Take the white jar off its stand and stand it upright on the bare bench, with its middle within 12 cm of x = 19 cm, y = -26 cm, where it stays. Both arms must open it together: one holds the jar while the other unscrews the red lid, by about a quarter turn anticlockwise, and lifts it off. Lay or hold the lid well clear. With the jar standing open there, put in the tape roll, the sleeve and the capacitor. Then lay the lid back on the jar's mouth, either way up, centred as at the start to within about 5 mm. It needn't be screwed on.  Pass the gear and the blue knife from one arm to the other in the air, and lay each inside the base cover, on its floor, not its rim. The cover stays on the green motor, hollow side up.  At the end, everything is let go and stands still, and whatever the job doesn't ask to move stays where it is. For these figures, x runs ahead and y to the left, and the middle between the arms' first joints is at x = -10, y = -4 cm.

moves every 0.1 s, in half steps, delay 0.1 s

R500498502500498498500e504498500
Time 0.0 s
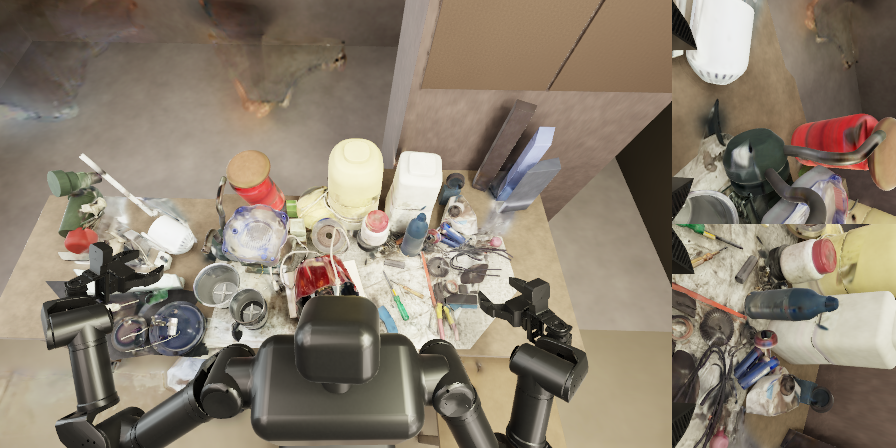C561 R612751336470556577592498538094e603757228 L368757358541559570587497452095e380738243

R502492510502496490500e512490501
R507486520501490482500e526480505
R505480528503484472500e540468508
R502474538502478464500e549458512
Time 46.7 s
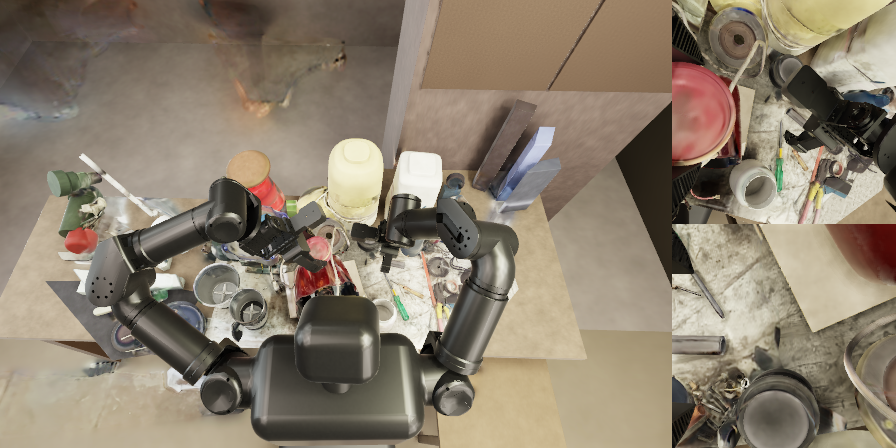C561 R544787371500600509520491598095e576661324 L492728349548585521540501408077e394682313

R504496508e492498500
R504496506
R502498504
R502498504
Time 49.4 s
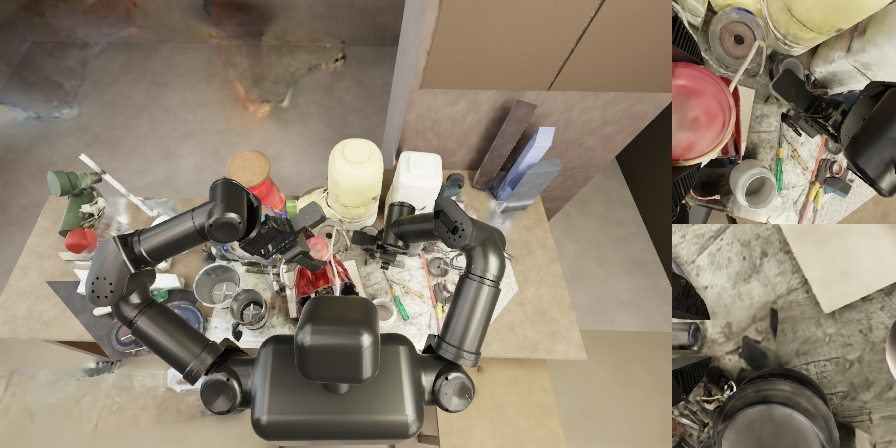C561 R546806375502599511522489597027e579677333 L492728349548585521540501408077e394682313

R498502498498500500488
R500502498500500500488
R500502498500500500488
R500490496
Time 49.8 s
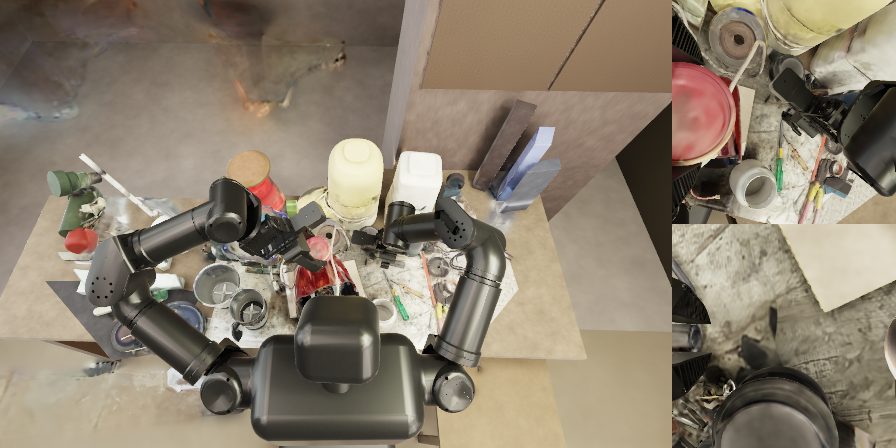C561 R546806375502599511522489597024e579678333 L492728349548585521540501408077e394682313

R500478496
R500468502
R500466504
R500468502e516488489
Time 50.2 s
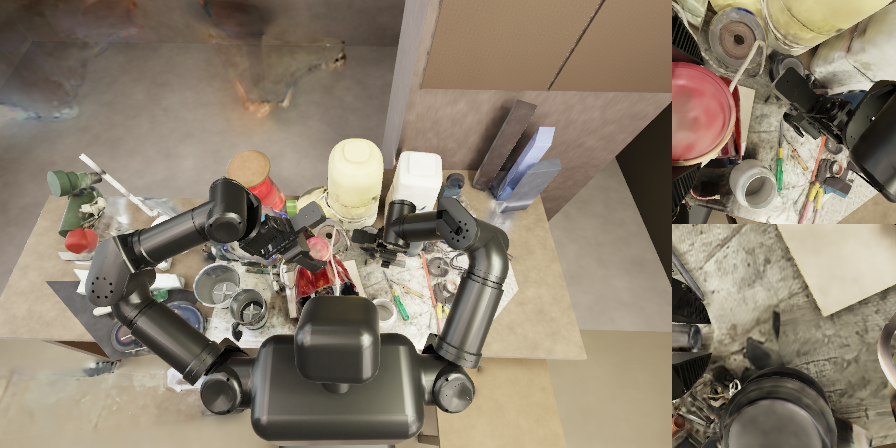C561 R546802375502600510522490597024e580675332 L492728349548585521540501408077e394682313

R498468502e516488489
R496468502
R498474504
R500486504
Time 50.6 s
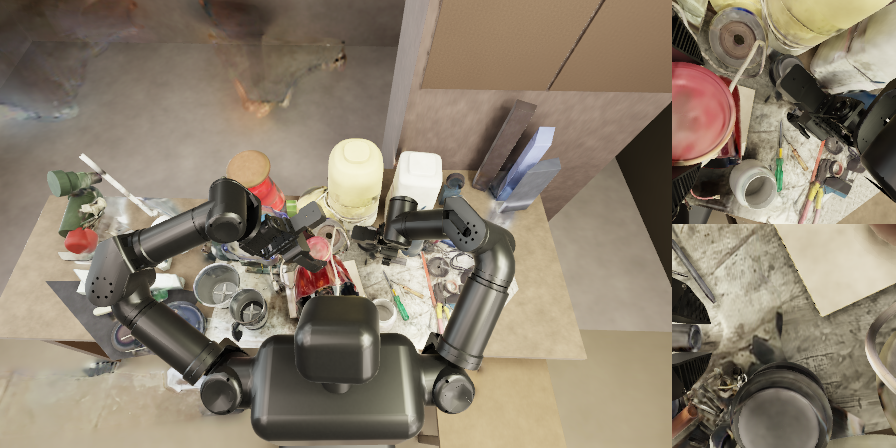C561 R546796375502599510522490597024e582673330 L492728349548585521540501408077e394682313

R500496502
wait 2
R502496500500500502490e506498496
R504492496498502508490e524496489
R510486492495502516490e547496480
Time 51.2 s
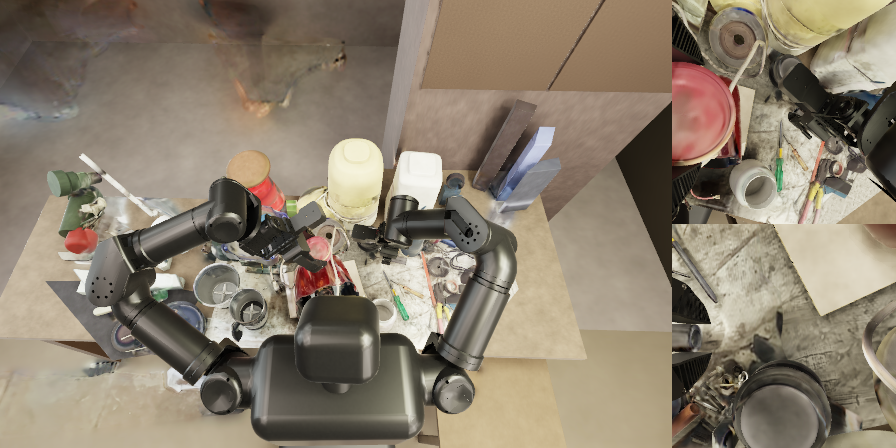C561 R546795375501600509522491597024e584672329 L492728349548585521540501408077e394682313

R511478485491502524490e567498469
R511472477489502531490e584502456
R506464468490500537490e595510443
R498458454490496543490e603518431
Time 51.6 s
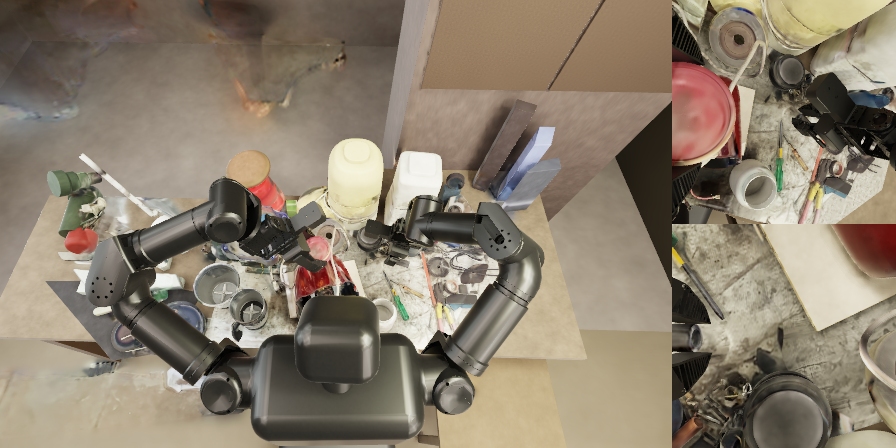C561 R548790370481598502523502597024e598673322 L492728349548585521540501408077e394682313

R489450442490492547490e602530421
R483444431490486551490e600542415
R474436423492480552490e592556410
R470434415494476552490e582568408
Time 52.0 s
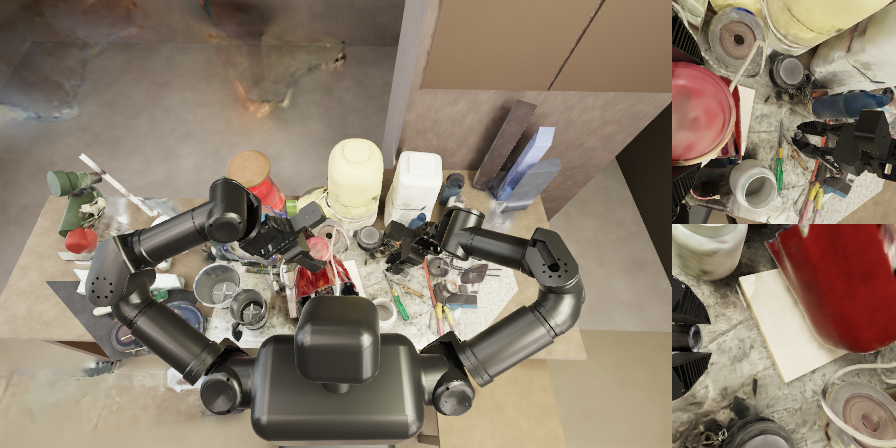C561 R545779357449586492511516598024e618680305 L492728349548585521540501408077e394682313

R468432409498472550490e568578409
R470432407502470548490e554584413
R470436411508470544490e540586420
R474444417510470538490e527584431
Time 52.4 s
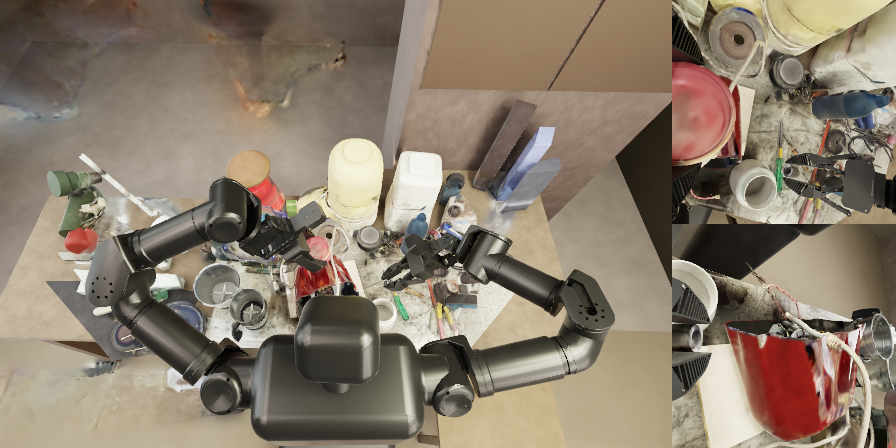C561 R539766338426563477483516597024e632696288 L492728349548585521540501408077e394682313

R478452425512472531490e515576445
R485462441511476525490e508564456
R488474455509482520490e503544472
R493486472506490510490e501530482
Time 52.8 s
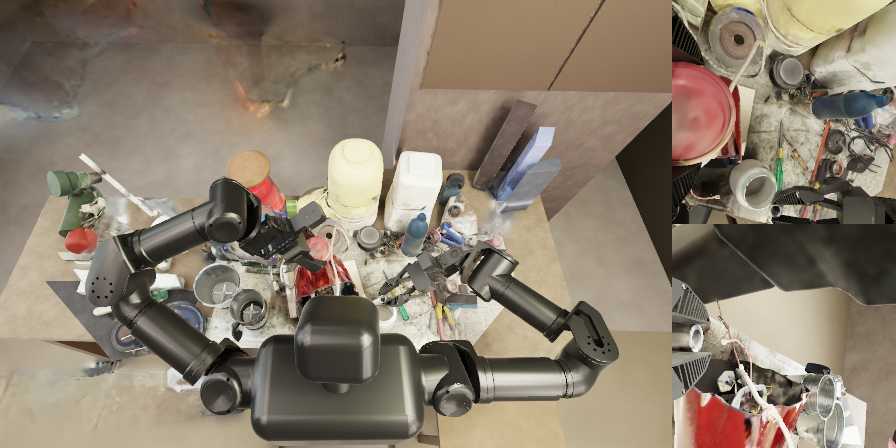C561 R535757324420549466463503593024e635710277 L492728349548585521540501408077e394682313

R496492490502496506490e500514494
hold
hold
hold
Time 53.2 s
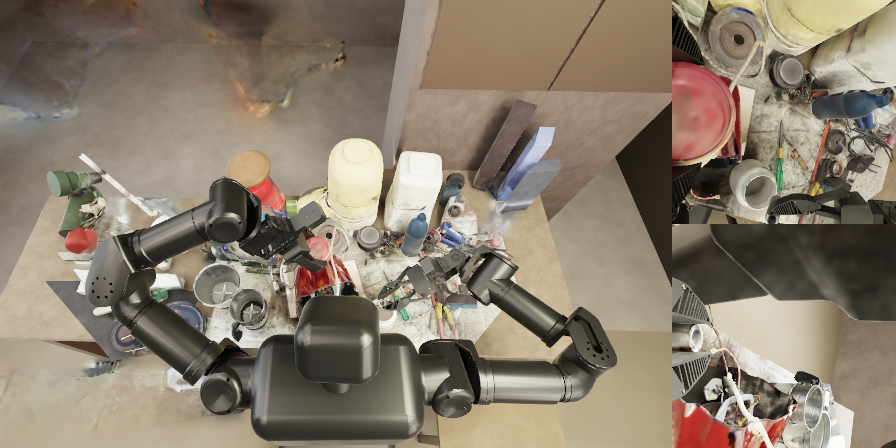C561 R535756322419547465460500592024e635713275 L492728349548585521540501408077e394682313

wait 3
R500512500
R500524500
R502532498
R502532498
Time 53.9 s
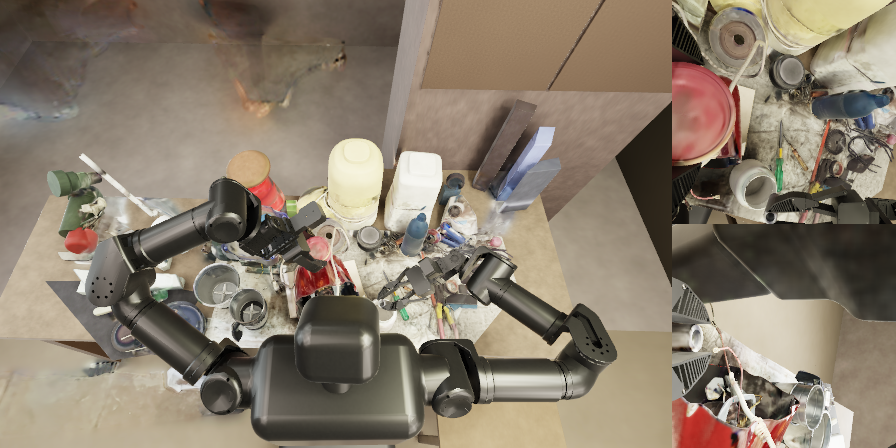C561 R534758322419546465460499592024e635711277 L492728349548585521540501408077e394682313

R500532498
R502534498
R502534498
R502532498
